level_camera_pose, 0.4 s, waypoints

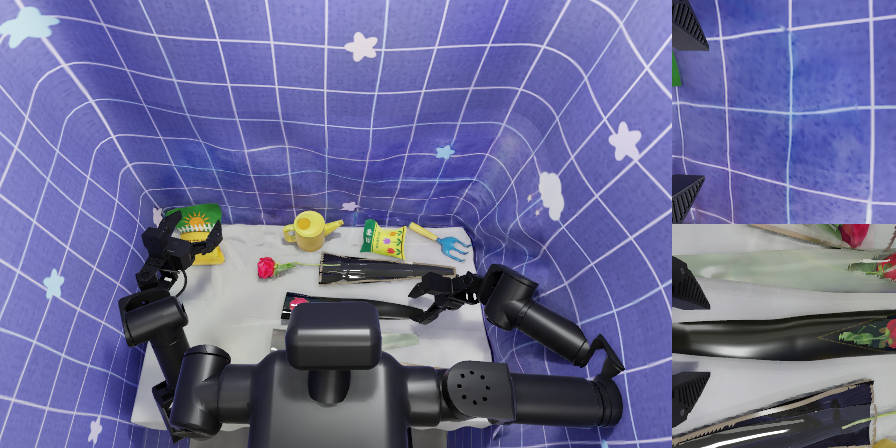R 239 1180 394, -49 87 3, 5 -1 100, 60. L -358 973 585, 24 26 94, 97 1 -25, 108. Camera 1235, 1 87 50, 100 -1 0
R560795348451587503505499600060 L410743396524526594597501475108

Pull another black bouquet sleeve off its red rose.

R557801348450587503506500600060
